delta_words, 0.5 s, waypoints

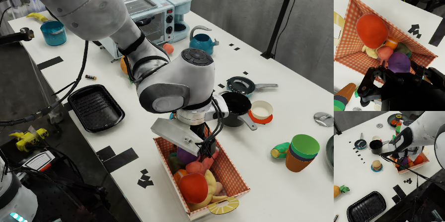R 64 686 497, 0 100 -1, -81 1 59, 87. Camera 770, 0 71 70, 100 0 0

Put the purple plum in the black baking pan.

R left 1 down 2 away 2 tipaway 0 close 40
